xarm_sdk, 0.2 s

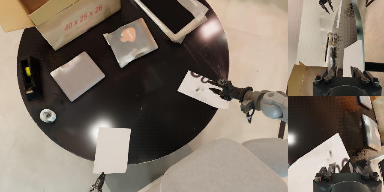R 284 -414 70, 70 29 -65, 70 -7 71, 38. L 202 201 59, 56 -80 -22, -23 11 -97, 36. Camera 139 35 1321, 20 -13 -97, -53 -85 0
right.set_servo_cartesian([283.5, -413.9, 70.1, 132.6, -14.7, 99.5])
right.set_gripper_position(360)
left.set_servo_cartesian([202.0, 201.0, 58.6, -103.0, -6.8, -143.2])
left.set_gripper_position(342)

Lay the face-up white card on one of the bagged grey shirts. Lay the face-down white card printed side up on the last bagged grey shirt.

right.set_servo_cartesian([211.8, -437.4, 61.4, 123.3, -8.7, 104.3])
right.set_gripper_position(355)
left.set_servo_cartesian([178.3, 220.3, 22.7, -98.5, -0.2, -141.1])
left.set_gripper_position(339)
